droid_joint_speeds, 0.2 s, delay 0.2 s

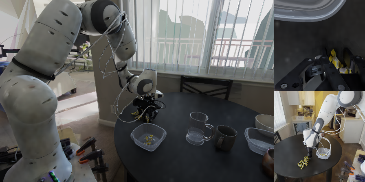R joints 14 37 -1 -119 2 154 -17, 556 126 21, -3 -1 -100, -49 87 1, 34. Camera 46 -496 584, 52 76 -40, 82 -57 0

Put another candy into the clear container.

[-0.03, 0.01, 0.03, 0.01, 0.02, -0.01, -0.03, 0.62]
